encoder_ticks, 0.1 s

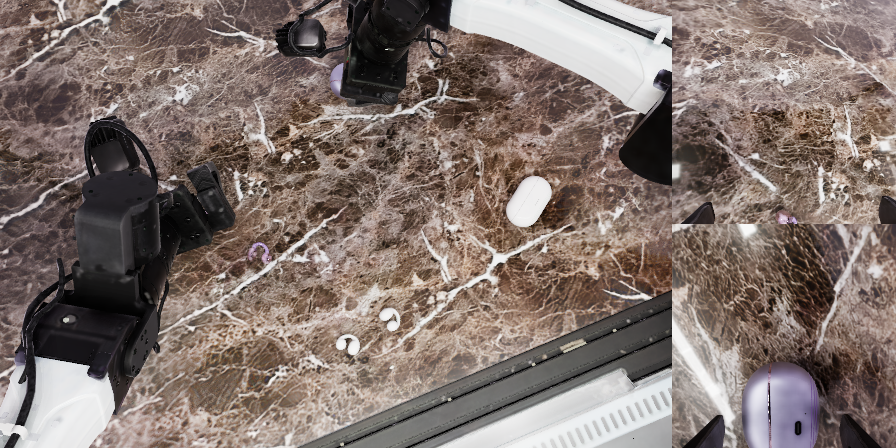R joints 41 151 144 -71 -6 -26, 431 -52 35, 10 21 -97, 89 -45 0, 69. L joints -31 89 49 -6 -7 -29, 360 200 96, 65 -27 -71, -10 -96 27, 95. Camera 135 98 757, 18 -7 -98, -37 -93 0
2520,3769,3687,1246,1981,1755,69,1692,3057,2606,1983,1974,1723,95

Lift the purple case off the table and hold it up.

2521,3774,3666,1275,1977,1757,63,1692,3057,2606,1983,1974,1723,95
